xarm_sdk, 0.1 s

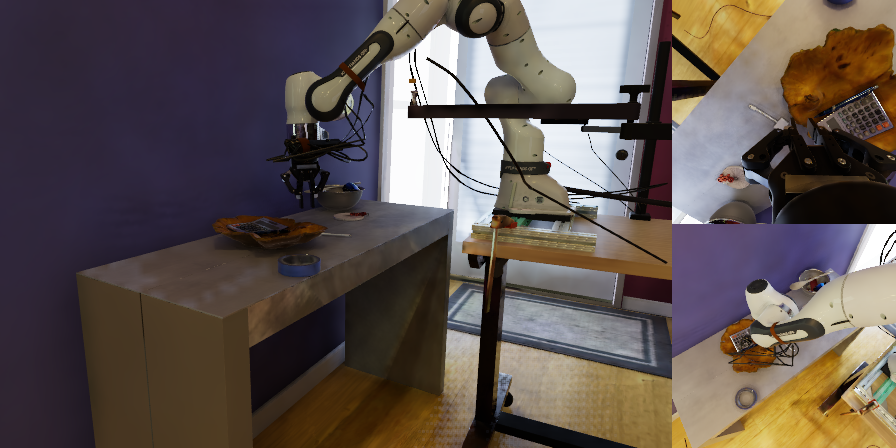R 499 389 103, -5 0 -100, 72 69 -3, 26. Camera -186 1512 336, 46 -86 -22, -88 -47 1
arm.set_servo_cartesian([499.2, 389.4, 102.9, -178.0, -2.1, 133.7])
arm.set_gripper_position(257)

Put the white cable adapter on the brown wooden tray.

arm.set_servo_cartesian([482.8, 358.3, 93.3, -179.9, -1.6, 158.8])
arm.set_gripper_position(259)
